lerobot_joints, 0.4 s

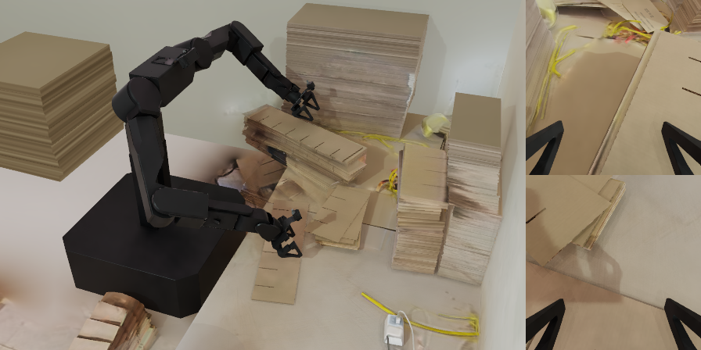R joints -43 39 67 -73 -59 -2 25, 550 -208 58, 61 36 -70, 50 -87 -1, 99. L joints 25 -82 -57 102 85 19 -5, 422 472 193, 82 0 -58, 0 -100 0, 99. Camera 908 -1529 1274, -28 78 -56, 94 34 0
{"right_j1.pos": -42.5, "right_j2.pos": 38.6, "right_j3.pos": 67.5, "right_j4.pos": -72.7, "right_j5.pos": -59.1, "right_j6.pos": -1.6, "right_j7.pos": 25.5, "right_grip.pos": 99, "left_j1.pos": 24.9, "left_j2.pos": -81.9, "left_j3.pos": -56.9, "left_j4.pos": 102.2, "left_j5.pos": 85.4, "left_j6.pos": 18.8, "left_j7.pos": -4.7, "left_grip.pos": 99}

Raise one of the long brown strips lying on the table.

{"right_j1.pos": -43.0, "right_j2.pos": 39.0, "right_j3.pos": 67.8, "right_j4.pos": -72.3, "right_j5.pos": -59.2, "right_j6.pos": -1.4, "right_j7.pos": 25.6, "right_grip.pos": 100, "left_j1.pos": 24.9, "left_j2.pos": -81.9, "left_j3.pos": -56.9, "left_j4.pos": 102.2, "left_j5.pos": 85.4, "left_j6.pos": 18.8, "left_j7.pos": -4.7, "left_grip.pos": 99}
